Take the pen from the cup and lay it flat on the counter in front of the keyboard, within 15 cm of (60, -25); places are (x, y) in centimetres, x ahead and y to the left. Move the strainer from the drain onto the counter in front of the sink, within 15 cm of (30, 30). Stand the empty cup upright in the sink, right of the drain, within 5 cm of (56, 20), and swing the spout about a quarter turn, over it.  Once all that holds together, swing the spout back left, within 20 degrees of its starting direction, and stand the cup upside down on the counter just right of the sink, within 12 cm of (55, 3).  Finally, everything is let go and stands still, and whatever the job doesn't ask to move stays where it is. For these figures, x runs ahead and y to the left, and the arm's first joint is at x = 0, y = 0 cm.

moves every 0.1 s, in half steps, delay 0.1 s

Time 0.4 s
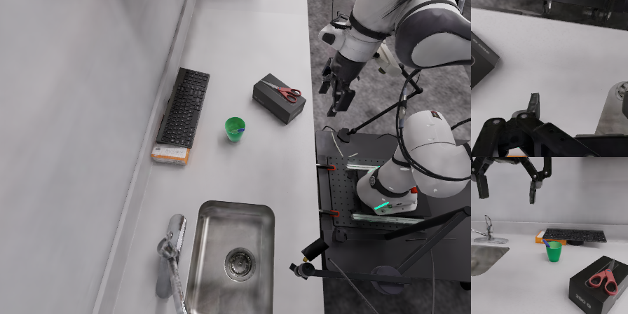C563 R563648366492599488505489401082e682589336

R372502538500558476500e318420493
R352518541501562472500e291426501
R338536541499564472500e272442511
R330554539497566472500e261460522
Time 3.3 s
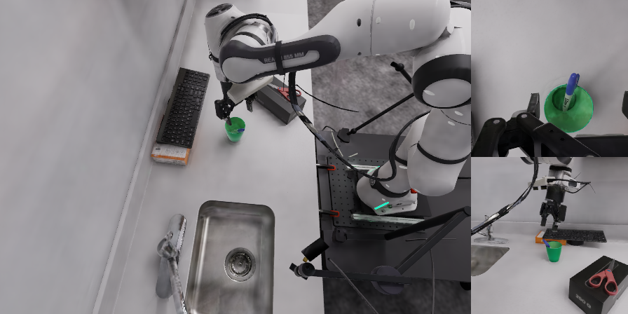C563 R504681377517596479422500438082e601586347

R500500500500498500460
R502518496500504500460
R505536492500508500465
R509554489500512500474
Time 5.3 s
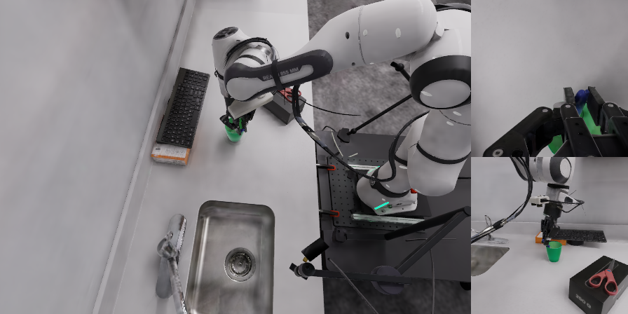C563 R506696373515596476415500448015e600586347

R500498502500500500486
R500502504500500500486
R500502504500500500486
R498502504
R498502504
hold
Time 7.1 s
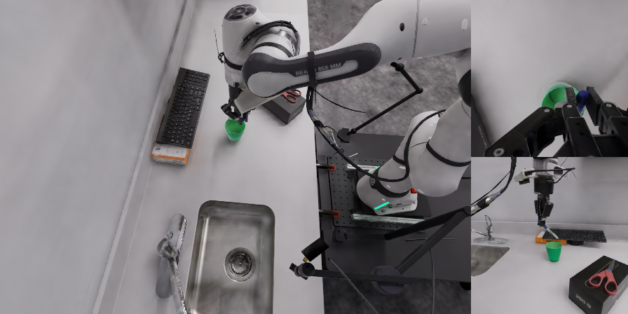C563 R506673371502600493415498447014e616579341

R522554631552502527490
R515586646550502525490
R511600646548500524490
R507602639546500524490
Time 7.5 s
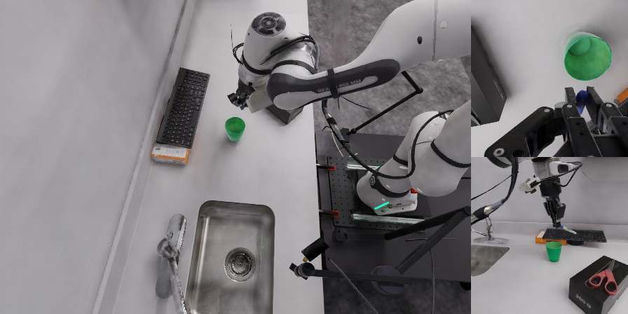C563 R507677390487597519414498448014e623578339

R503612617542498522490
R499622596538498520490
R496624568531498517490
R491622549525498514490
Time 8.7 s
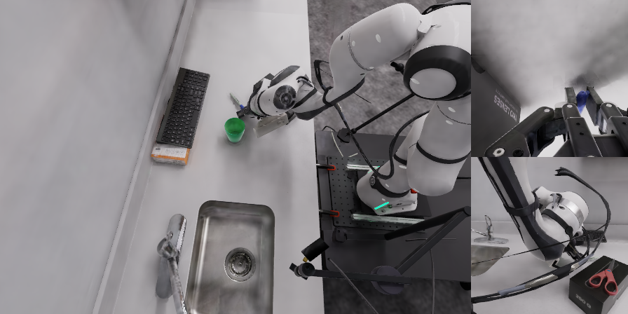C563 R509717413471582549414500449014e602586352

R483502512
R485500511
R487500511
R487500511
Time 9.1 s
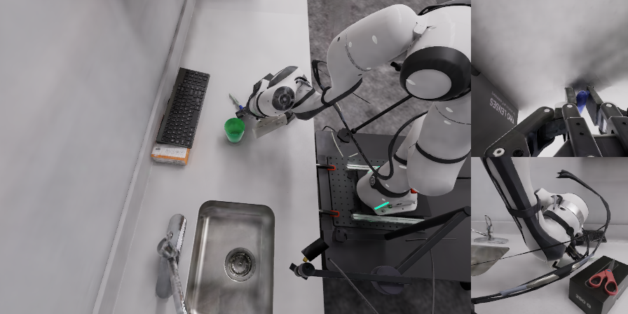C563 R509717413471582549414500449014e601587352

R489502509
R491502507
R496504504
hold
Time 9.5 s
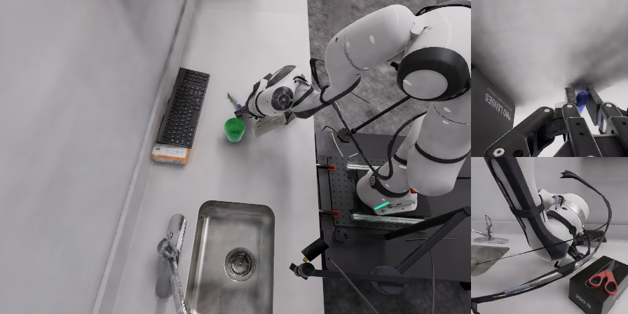C563 R507717414470581550415501448014e600588353

hold
hold
hold
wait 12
R502498500500500500520
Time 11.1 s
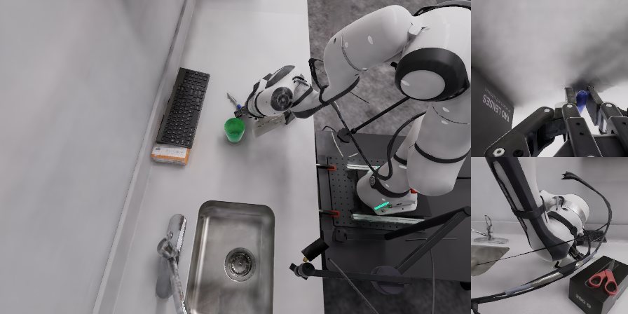C563 R507718415470581550415501447014e599588353

R502496500500500500520
R502470500498500500520
R502442498496500498513
R504398498493500493500
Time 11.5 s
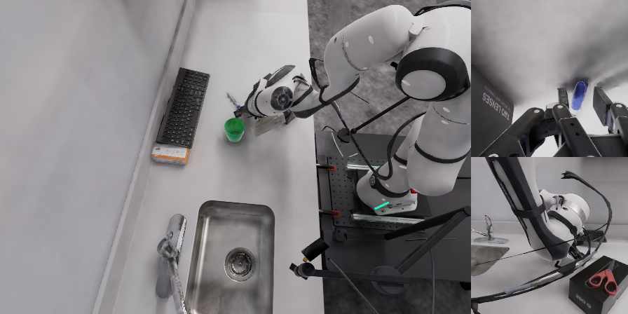C563 R506716415470581550415500448032e601587352

R509366493489498491500
R518346480487496485500
R525342464484496480500
R524384412478494476500
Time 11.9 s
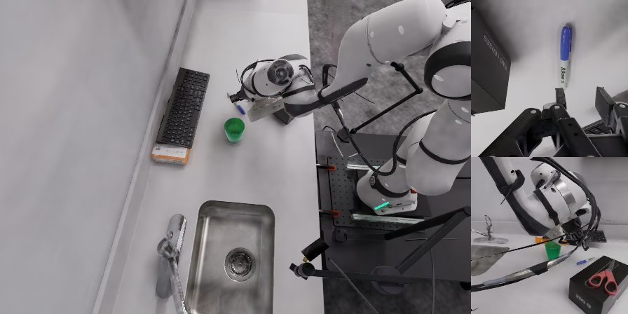C563 R503697417470584545414497449034e610582348

R516426367471494471500
R507478332467492469500
R497510319463492468500
R489524318463492468500
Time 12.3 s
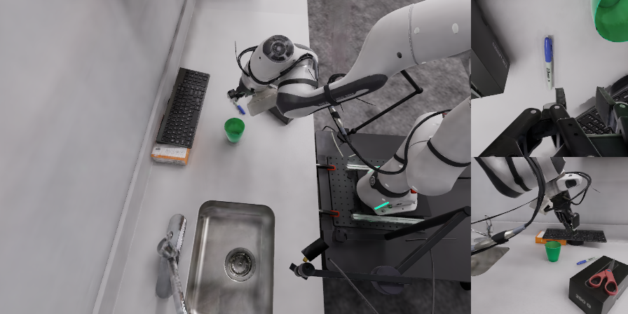C563 R504683400478591534414499448034e620578341

R484528322463492468500
R480526323463494470500
R476526323463494470500
R472528323461492470500
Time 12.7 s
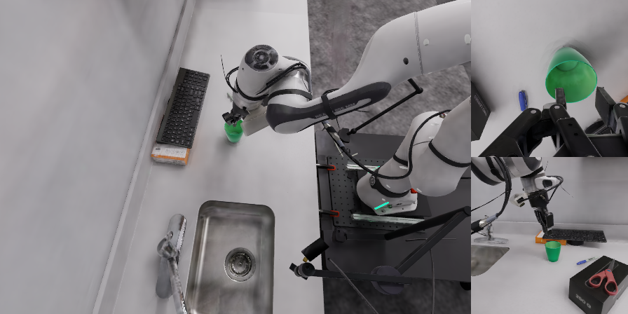C563 R502685374489598518415500447034e619578338

R470530321461492470500
R470530321461492470500
R470528319459492470500
R471526317459492470500
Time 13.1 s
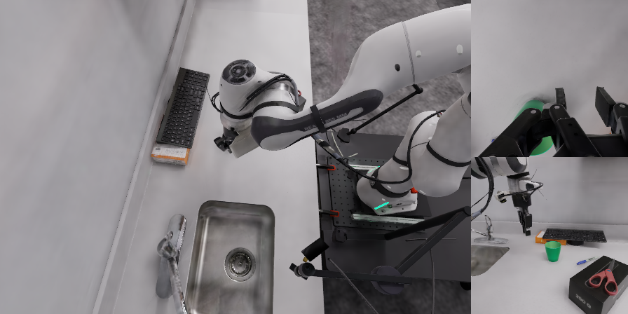C563 R499687349499600502416500446034e612580337

R471526315459494470500
R473534315460494472500
R475542315460496472500
R484562320464496473500
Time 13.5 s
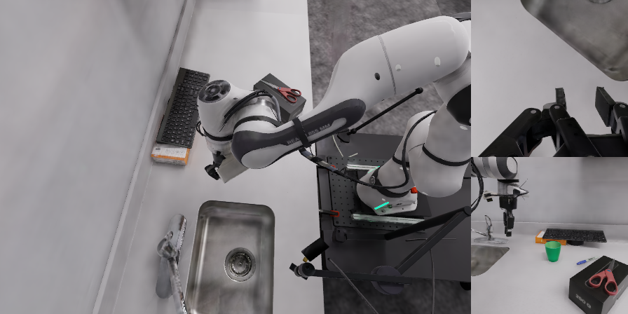C563 R496691325509598485417499444034e603584336

R490576326466498475500
R499598339472498477500
R506614352476498480500
R510632370483500486500
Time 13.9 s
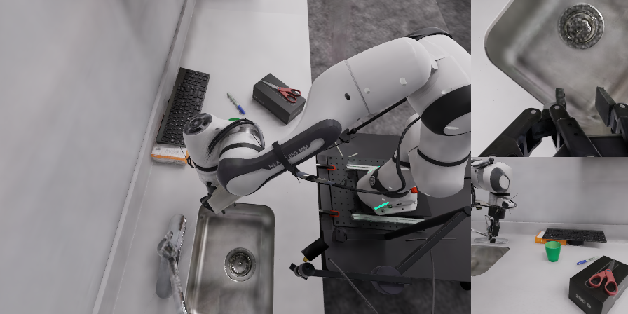C563 R495702303519594473418500442034e592590334

R513642383487502491500
R520650393489502493500
R527654398491502493500
R533652405493502493500
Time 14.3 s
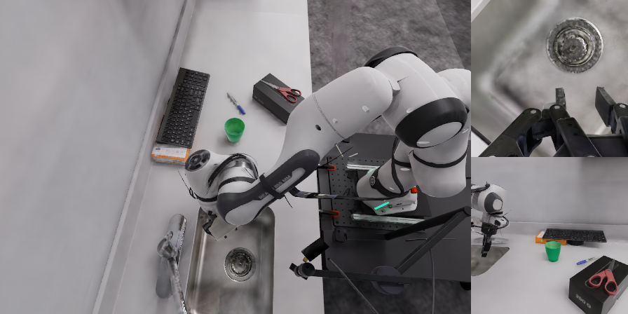C563 R496722288521593470419500442034e582598332

R533650407492504495500
R530630416492504495500
R527614424494504495500
R522582440494504495500
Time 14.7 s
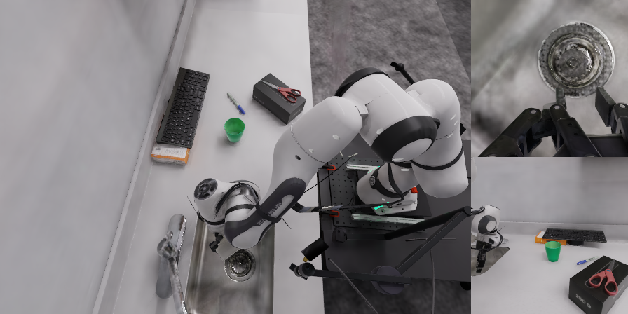C563 R500743278522593469419500441034e574607328

R517556449494504495500
R510530461494504495500
R505514468494504495500
R503506470494504495500
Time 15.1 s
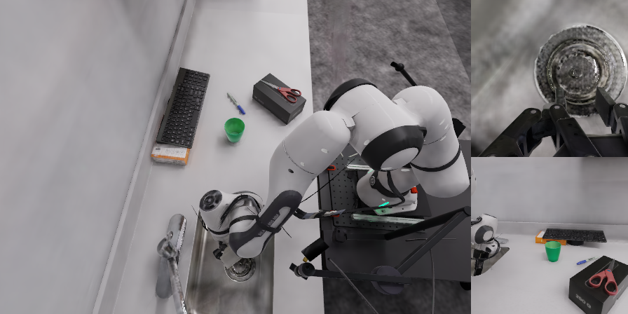C563 R502752275522593470419500442034e571611326

R503506472495502493500
R505506472495502493500
R506508474495502493500
R508506483497502494500
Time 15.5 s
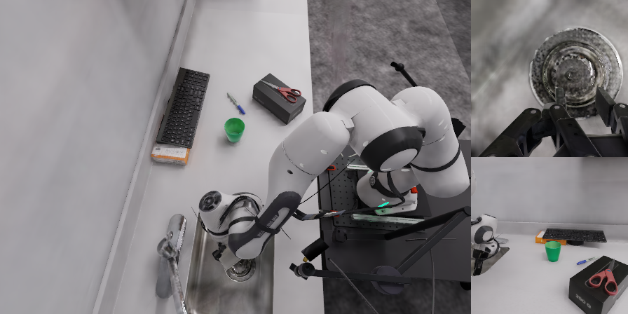C563 R502752273521592468418499442034e570612326

R507504491
R504500498
R502496502
R502496502
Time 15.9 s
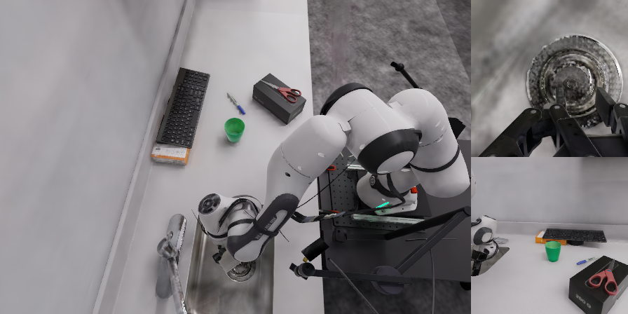C563 R503753271523591467418500443034e570613325

R502496504
R502498504
R502498504
R502498504
R502498504
R502498504
R502498504
R502498504
R502498504
R502498502
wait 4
R504516496
R507534493
R509548487
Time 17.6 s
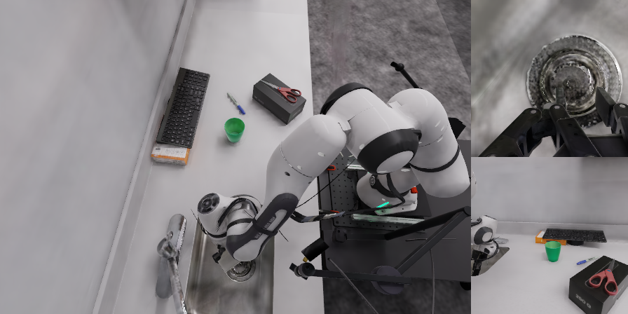C563 R503753271524591467418501443034e569614325

R510558483
R508564479
R502566476
R498558478499500506500
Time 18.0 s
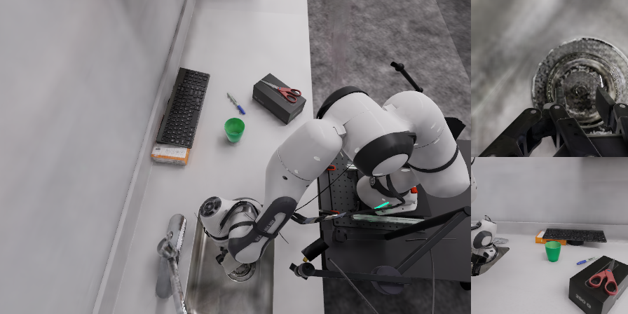C563 R506758270526591467418503443034e568616325

R494548481499500506500
R487534485499500508500
R489528489499500506500
R487524491
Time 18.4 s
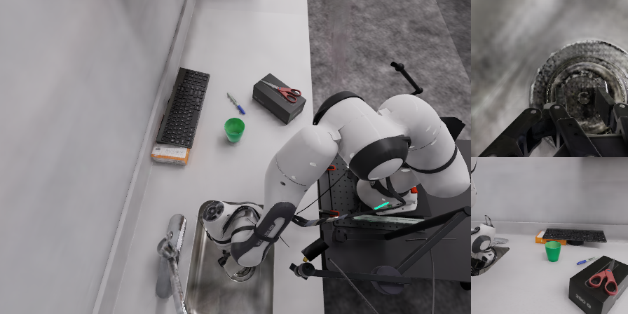C563 R507762269526591467418502443034e567618324

R487522491
R487522491499500506466
R487522491499500506466
R489518491498500504469
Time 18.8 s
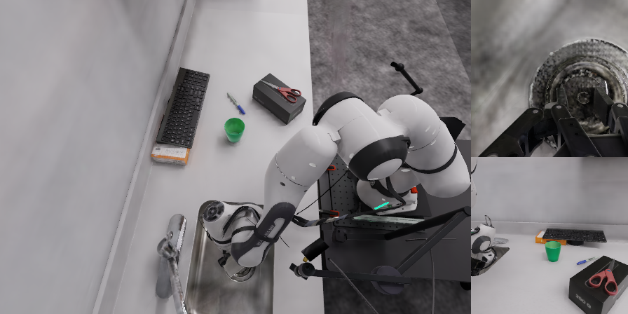C563 R507763268525591467418502443027e567619324

R491512493498498504478
R496508496498498502486
R498508498498498500487
R498508498498498500487
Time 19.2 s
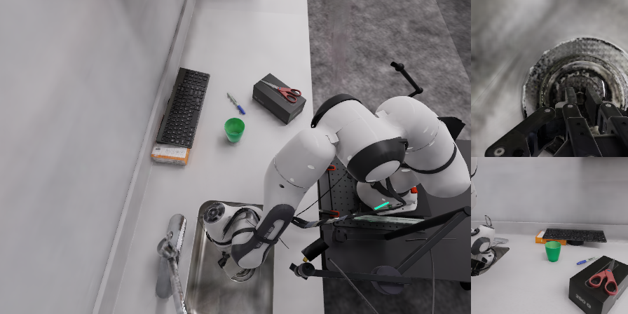C563 R505764267523591467418500443013e566620323

R498508498500498500487
R500508498
R500508498
R500508500
R500508500
R502496500
R502484500
R504472502
R504462502
R506442503
R508426503
R507400509
R509380513
R511360537
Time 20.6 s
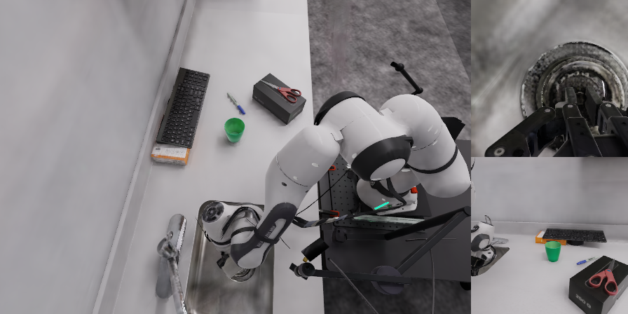C563 R505759267523592467418500442013e568616324

R513348559
R522340588
R529336605
R536336612
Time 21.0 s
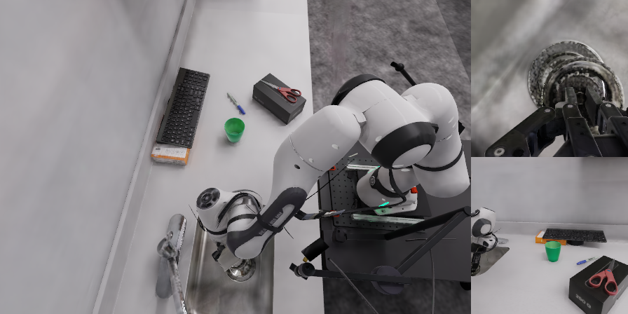C563 R501741273522592467418499443013e575606327

R540336612
R565344604
R586350596
R622380573
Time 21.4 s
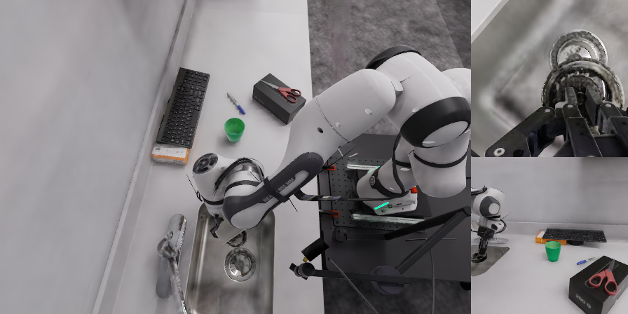C563 R502719288522592466418499443013e587594332

R648404554
R668438531
R679462518
R678478510
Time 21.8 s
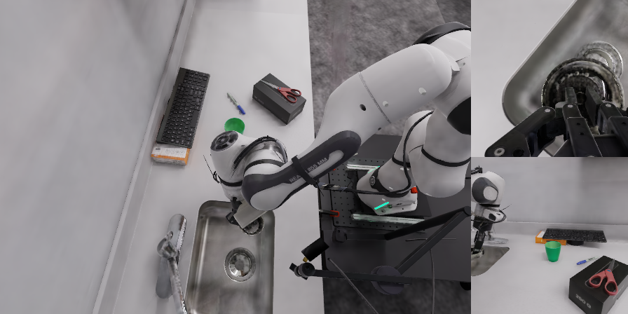C563 R516707294523591466418499443013e602584332

R670486504
R652496502
R634506502504500504490
R608526504503502506490
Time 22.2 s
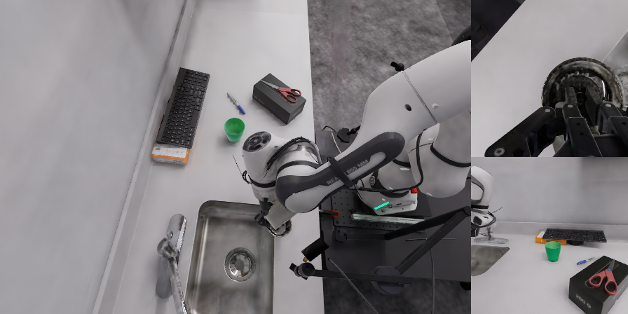C563 R537706292526590465418501442013e618579330

R588542504503502506490
R566552506504502504490
R550556507
R534544505
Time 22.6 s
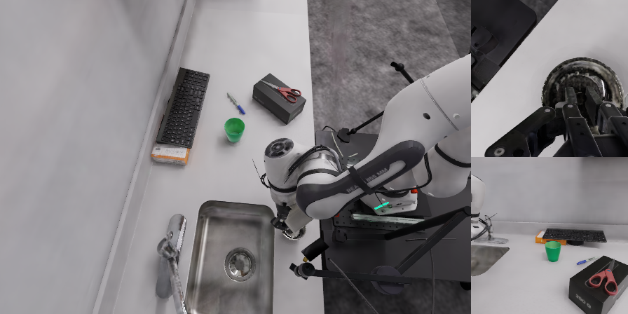C563 R548712291524591466418500443013e624577328

R524534504
R516520503
R514512503
R512506503
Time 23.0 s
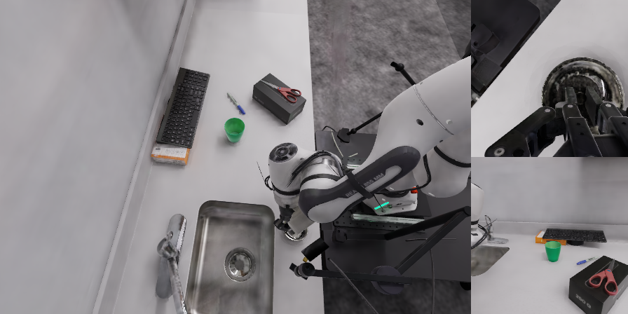C563 R550717292524591466418501443013e623578328

R512504503
R512502503
R512502503
R512502503
R512500505
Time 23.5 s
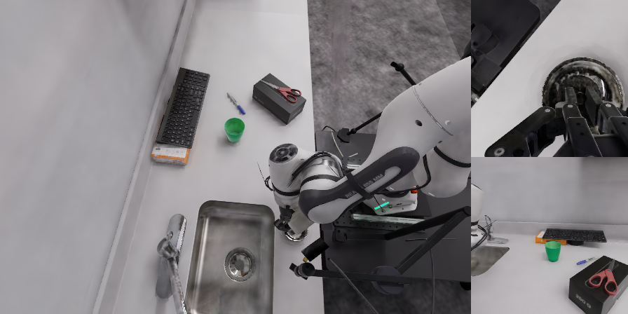C563 R550717291524591466418500443013e622578328

R510500505
R509500507
R507500507
R503500506
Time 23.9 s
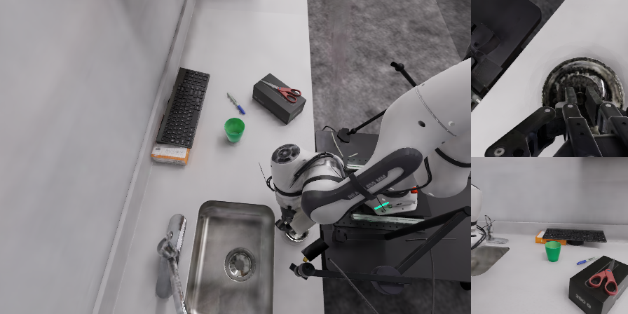C563 R551717291524591467418500443013e623577328

R502500504
R500500504
hold
hold
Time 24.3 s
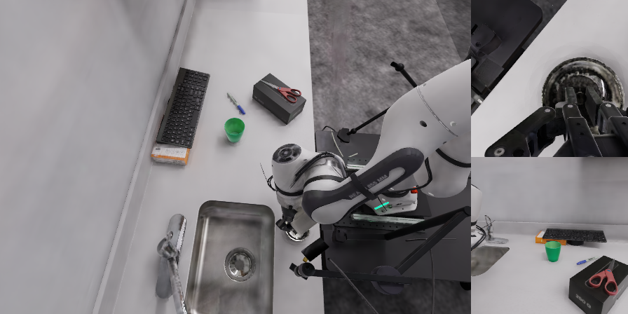C563 R552717292523591467418500443013e624577328

R498500504500500500514
R498500502500500500514
R493474509500498500514
R487446515500498500506
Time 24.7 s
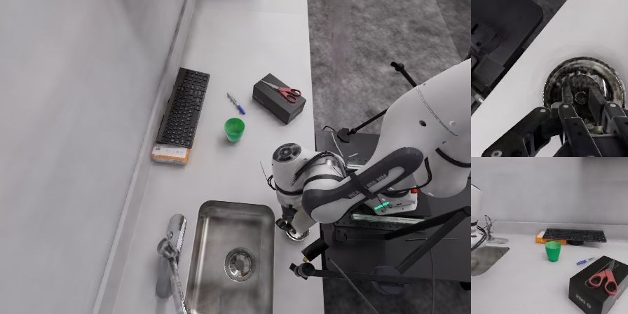C563 R552718292523591466418500443023e625577328

R472408538500500502500
R464376559
R451376594502506502500
R443388621504510502500
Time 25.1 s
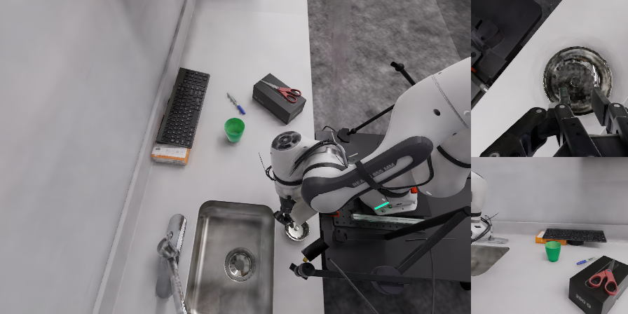C563 R548708298521592466417498444026e630577328

R441410639506512501519
R440426645506512501519
R438438647504512500517
R436444649504512500509
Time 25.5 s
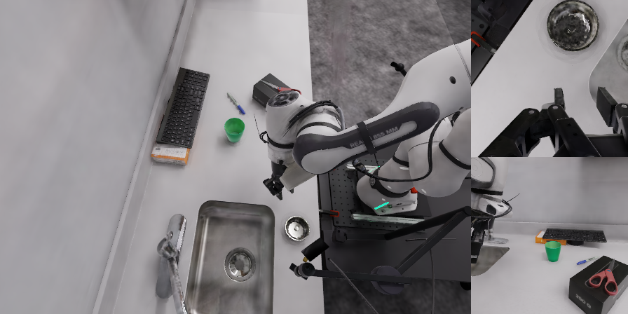C563 R539696318514593467413496450041e635576330

R432454650504512498500
R430466652504512498500
R425480656502514496500
R423492658502514496500
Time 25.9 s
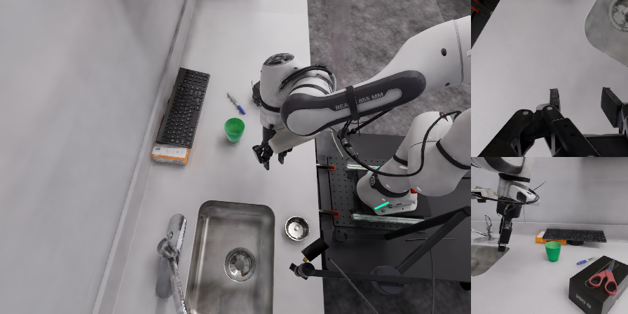C563 R530689340507595468410493458046e632576333

R423502660502512496500
R423510662502512496500
R423518660502512496500
R423524658504512496500
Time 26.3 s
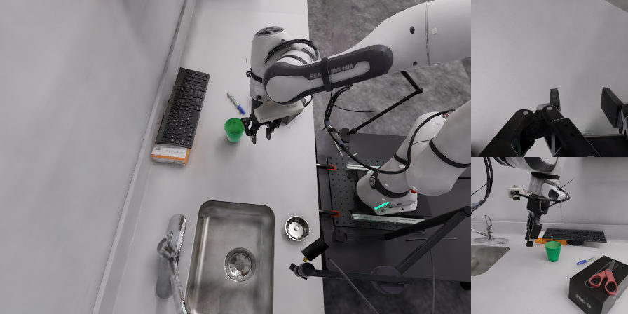C563 R521688363501595469407490466046e622578340

R431526640504510496500
R437528623504508496500
R449522592505504494500
R460518569505502494500
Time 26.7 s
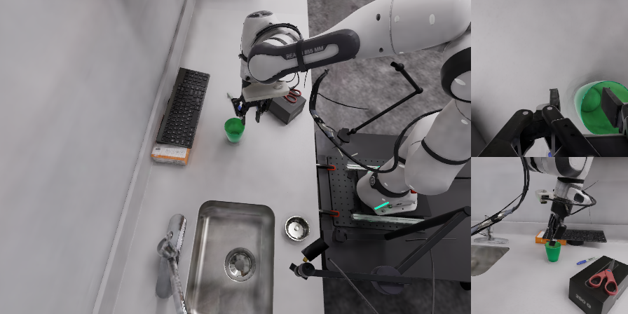C563 R513691382498595470405489472046e612581347

R472510544503500494500
R481506528503498494500
R490502521503498494500
R494500518503498494500
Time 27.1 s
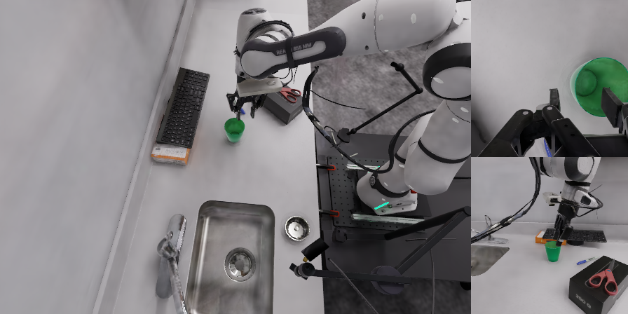C563 R509693387497595470404489473046e607584350

R497500516503498494500
R497502516503498494500
R499502512501498494500
R497502508
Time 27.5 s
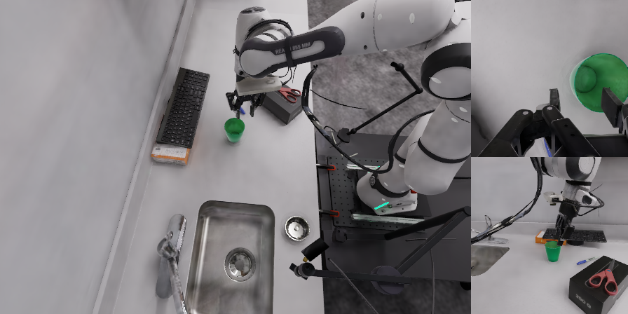C563 R509693388498596471404489472046e606584350

R498502502
hold
hold
hold
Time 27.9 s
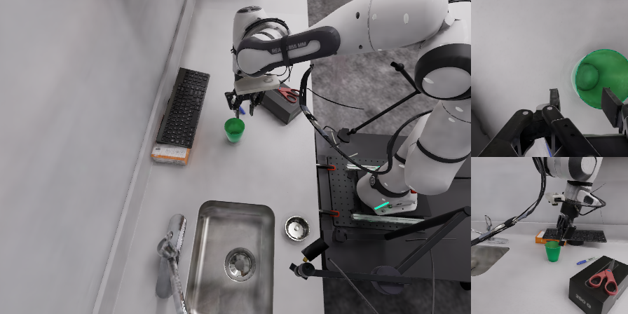C563 R508693389500596471405491472046e605585351

hold
hold
hold
hold
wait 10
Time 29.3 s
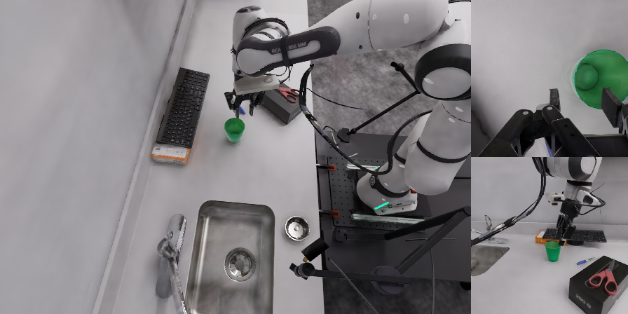C563 R508693389500596471404491472046e605585351

hold
hold
hold
hold
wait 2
